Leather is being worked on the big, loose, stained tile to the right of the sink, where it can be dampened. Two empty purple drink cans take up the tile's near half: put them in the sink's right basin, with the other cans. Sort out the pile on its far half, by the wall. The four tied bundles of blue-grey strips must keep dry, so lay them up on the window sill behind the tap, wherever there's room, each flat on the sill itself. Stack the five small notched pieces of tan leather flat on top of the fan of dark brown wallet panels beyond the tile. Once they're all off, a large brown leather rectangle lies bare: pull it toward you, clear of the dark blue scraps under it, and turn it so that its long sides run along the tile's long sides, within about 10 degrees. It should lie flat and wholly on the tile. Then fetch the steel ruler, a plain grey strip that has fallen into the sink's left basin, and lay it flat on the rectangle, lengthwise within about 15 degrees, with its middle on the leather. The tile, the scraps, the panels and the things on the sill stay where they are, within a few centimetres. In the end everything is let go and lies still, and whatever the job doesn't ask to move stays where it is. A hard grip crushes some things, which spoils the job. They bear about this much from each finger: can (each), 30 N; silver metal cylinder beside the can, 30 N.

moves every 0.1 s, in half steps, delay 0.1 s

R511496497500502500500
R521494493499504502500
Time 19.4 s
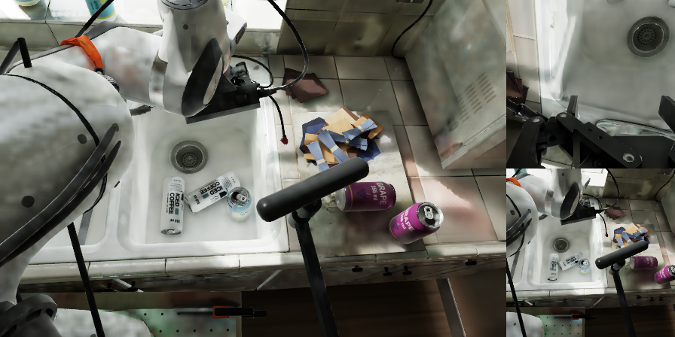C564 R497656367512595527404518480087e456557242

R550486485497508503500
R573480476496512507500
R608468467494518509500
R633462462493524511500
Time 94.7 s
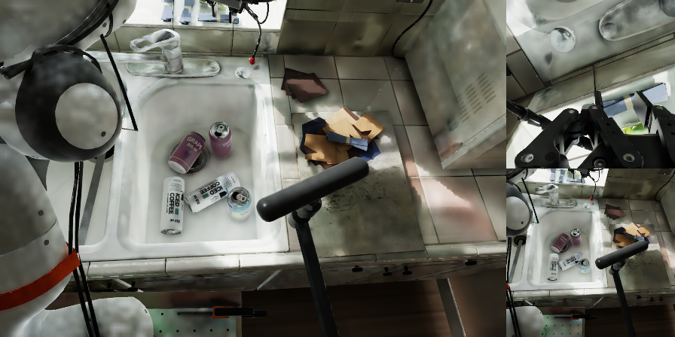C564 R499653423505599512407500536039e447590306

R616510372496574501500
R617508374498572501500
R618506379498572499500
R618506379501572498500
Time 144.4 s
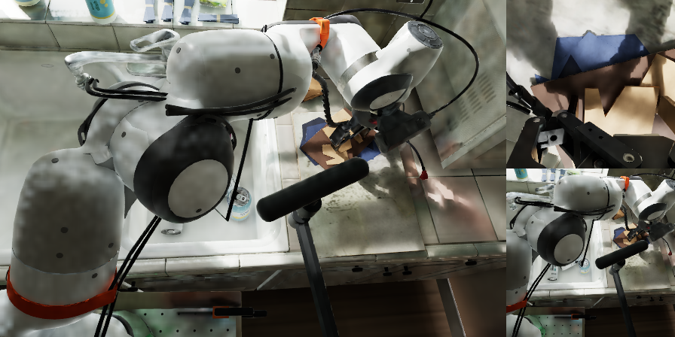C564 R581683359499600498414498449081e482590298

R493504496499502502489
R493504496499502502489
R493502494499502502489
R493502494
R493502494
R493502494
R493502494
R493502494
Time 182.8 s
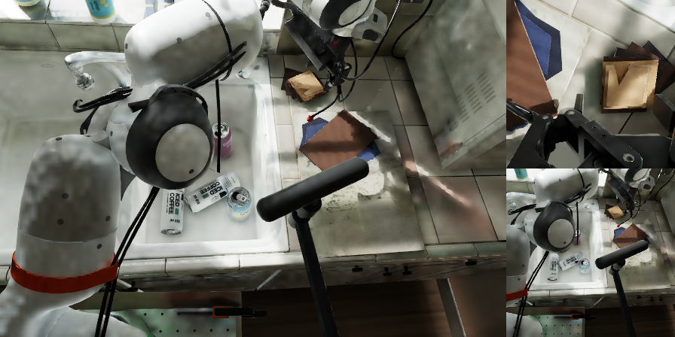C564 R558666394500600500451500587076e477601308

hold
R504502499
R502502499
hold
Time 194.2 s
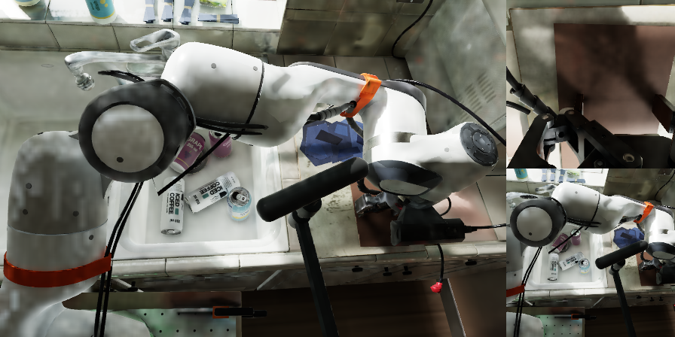C564 R593684311502600502400502494076e474596306

R502502469495494496500
R502504476497494497500
R502504478497496497500
R501506480497496497500
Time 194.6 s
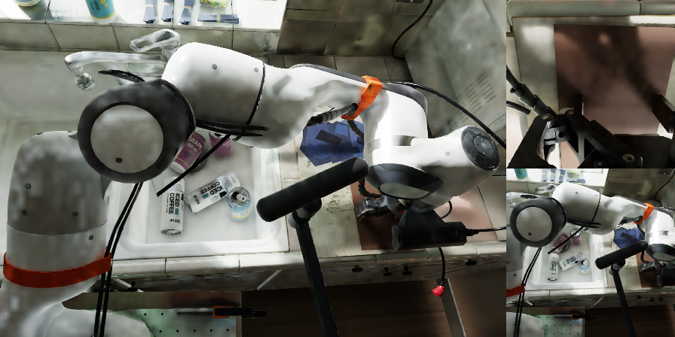C564 R593684309502600502400502492076e474595306

R500500500500500500500
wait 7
R500488500
R500478500
R506458510
R511436522
R505400543498500501500
R496370559
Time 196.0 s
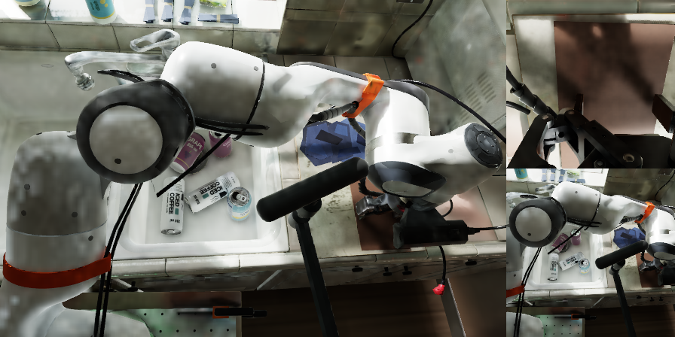C564 R593681311501600502400501492076e474595305

R484348568498498501500
R470338573
R464352565
R464370557498498499500
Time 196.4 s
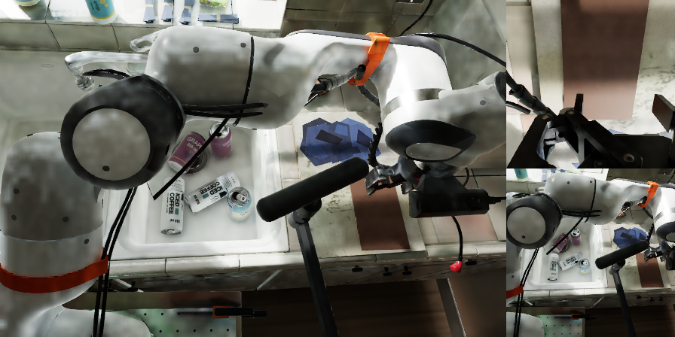C564 R591662320499600501400499492076e473591302

R472406540
R482432528
R489458516
R494472509
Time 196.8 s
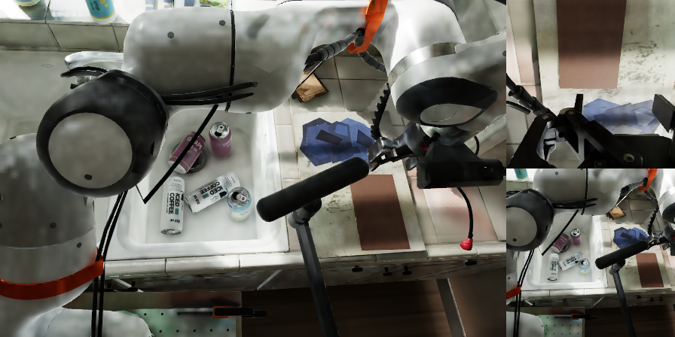C564 R587650326498600502400499491076e471587300

R496478507
R496480505
R496480505
R496482505
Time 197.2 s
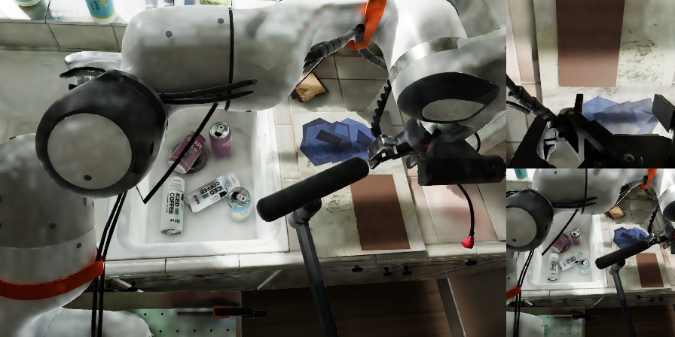C564 R586648326498600502400499491076e471587300

R496488505
R497496503
hold
R501504498
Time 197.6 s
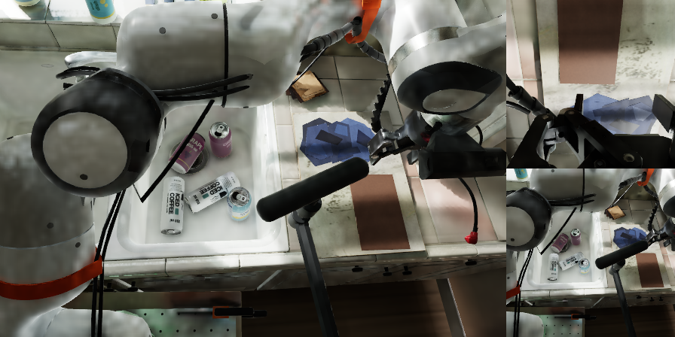C564 R586646327499600501400499491076e470586300

R503504497
R503504497
R503504497
R503504497
R503504497
R503504497
R503504497
R503504497
R503504497
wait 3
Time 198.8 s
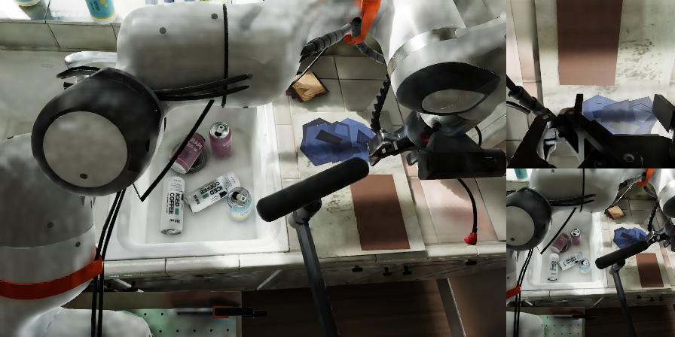C564 R586647327499600500400499491076e470587300

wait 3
R499502504500500500500e502500501
R490508508501504504500e499496498
R475522514502508507500e494488492
R456536523503514513500e490480485
R431552533505518518500e482468476
R404562547506520522500e475454464
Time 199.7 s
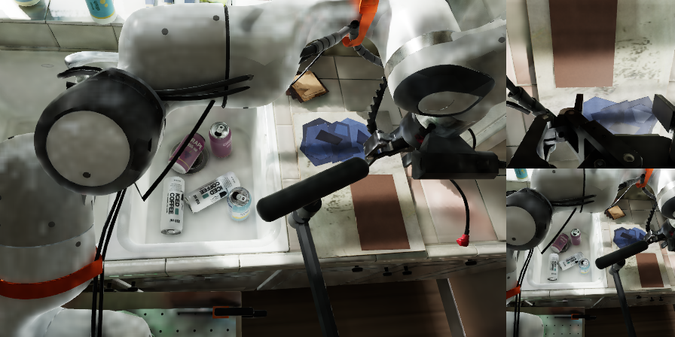C564 R584650327497600499400497496076e470587300

R376564560507522527500e468438452
R348566573509522529500e461424438
R318564581506522531500e458416424
R290562586504520532500e457410414
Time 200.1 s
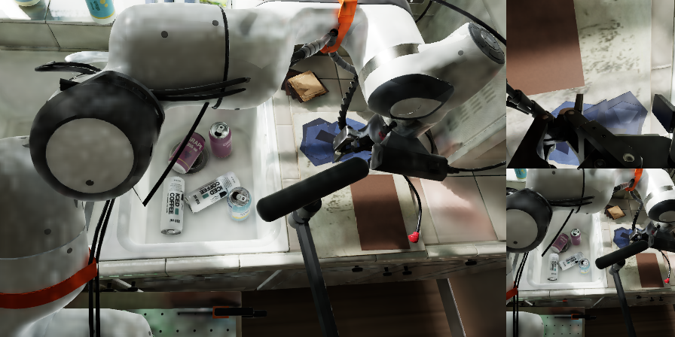C564 R569663334485599498401485508076e467583298

R262556589499516533500e460408402
R237546584498512531500e463410392
R302522558501506521500e475428408
R290510549497502518500e479430401
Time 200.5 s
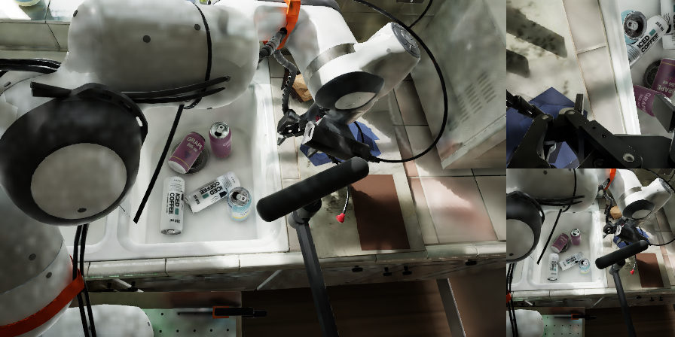C564 R538674347471595495406472518076e461575291

R268502538493500517500e484430390
R226498533490498514500e486428376
R285490522495498509500e490442394
R274478509497494503500e490444383
